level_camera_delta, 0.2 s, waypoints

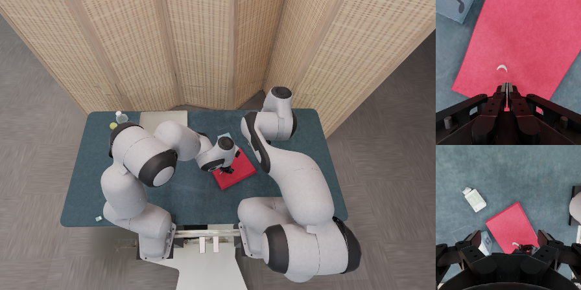R 219 908 495, -1 100 -2, -1 -2 -100, 85. L 47 1157 445, 0 100 2, 80 2 -60, 2. Camera 1213, 2 89 46, 100 -2 0

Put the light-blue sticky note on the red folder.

L506504504500500498498
